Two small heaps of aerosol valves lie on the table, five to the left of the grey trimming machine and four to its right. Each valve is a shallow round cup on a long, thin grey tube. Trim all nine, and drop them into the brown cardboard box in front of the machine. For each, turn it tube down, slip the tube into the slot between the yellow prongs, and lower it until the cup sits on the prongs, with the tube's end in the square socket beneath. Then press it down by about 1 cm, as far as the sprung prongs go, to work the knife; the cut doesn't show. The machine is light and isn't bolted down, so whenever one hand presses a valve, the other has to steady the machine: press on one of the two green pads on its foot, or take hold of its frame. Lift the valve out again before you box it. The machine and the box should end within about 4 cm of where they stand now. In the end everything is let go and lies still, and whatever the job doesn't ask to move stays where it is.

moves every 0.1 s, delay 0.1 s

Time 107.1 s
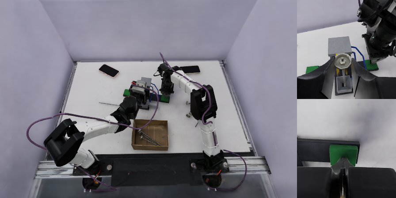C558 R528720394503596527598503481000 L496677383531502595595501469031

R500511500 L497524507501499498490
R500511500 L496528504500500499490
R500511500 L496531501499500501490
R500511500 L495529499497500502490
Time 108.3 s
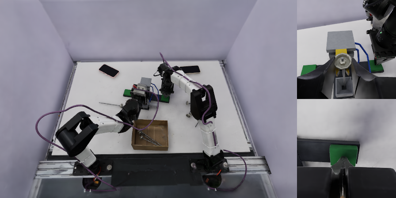C558 R528720394503596527598503481000 L496685386528500596596500472031

R500511500 L495533495493502506490
R500511500 L495532494493502506490
R500511500 L495533495493502507490
R500511500 L495533495492502507490
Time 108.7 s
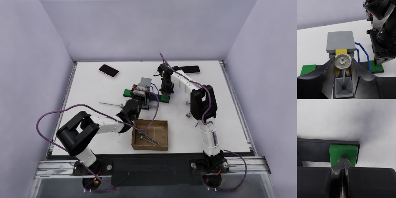C558 R528720394503596527598503481000 L496685386528499596596500472031

R500511500 L495533495492502507490
R500511500 L495531495493502507490
R500511500 L495526496494501506490
R500511500 L495524497494500506490
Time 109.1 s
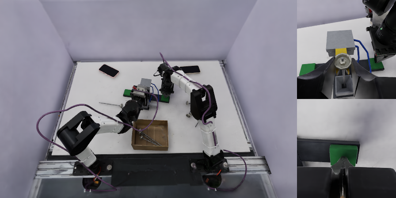C558 R528720394503596527598503481000 L496687385530500595595500470031

R500511500 L495524497493499506490
R500511500 L495524498493499507490
R500511500 L495524498493499507490
R500511500 L495500498496499503490
R500511500 L495475498500499499490
R500511500 L498457498
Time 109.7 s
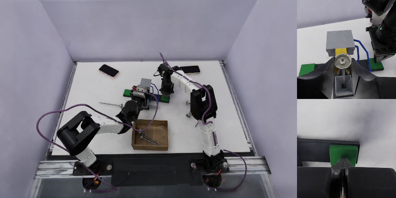C558 R528720394503596527598503481000 L495687385530500595595500470031

R500511500 L500440500
R500511500 L501443499497496497490
R500511500 L499448497495494494490
R500511500 L496450491491489490490
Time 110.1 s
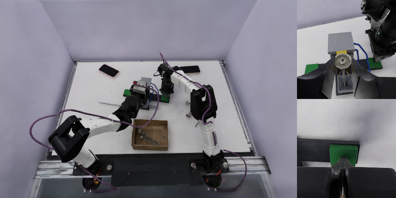C558 R528720394503596527598503481000 L495679384529508595596501470031

R500511500 L493451486488486487490
R500511500 L492449481486483485490
R500511500 L488449477485481484490
R500511500 L485457472484479484490
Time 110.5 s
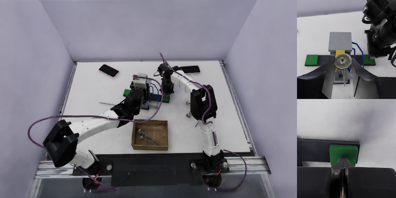C558 R528720394503596528598503481000 L496672380520522595598491482031

R500511500 L483466468483478485490
R500511500 L481478465483478486490
R500511500 L480486464483478487490
R500511500 L481496465483478487490
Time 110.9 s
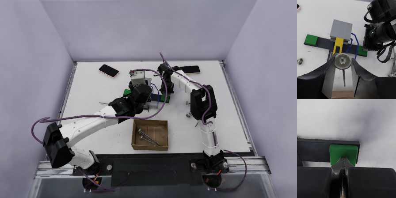C558 R528720394503596528598503481000 L495669371510537592598480498031

R500511500 L483503467483478488490
R500511500 L486510469483478488490
R500511500 L488512470483478488490
R500511500 L490513471484478487490
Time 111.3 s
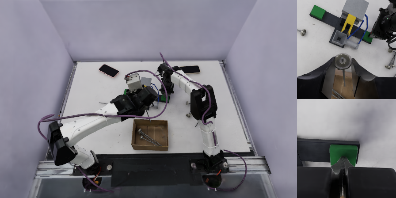C558 R528720394503596528598503481000 L491676359495558581594475524031

R500511500 L494514471484479486490
R500511500 L497517471484480485490
R500511500 L500519472484481485490
R500511500 L502522474485482484490
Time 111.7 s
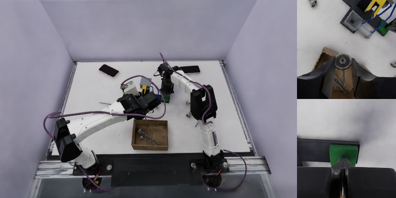C558 R528720394503596528598503481000 L489685351487572568586475544031

R500511500 L503526475485482485490
R500511500 L503521481489486489490
R500511500 L504523483489487489490
R500511500 L505524486490488489490
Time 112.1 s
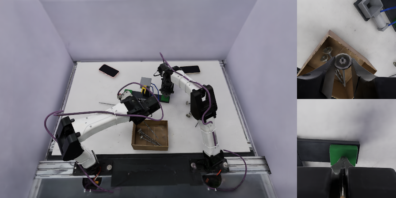C558 R528720394503596528598503481000 L490695343485584553575475561031

R500511500 L505526486491489490490
R500511500 L508522491493490490490
R500511500 L511516498496492489490
R500511500 L512511502498493490490
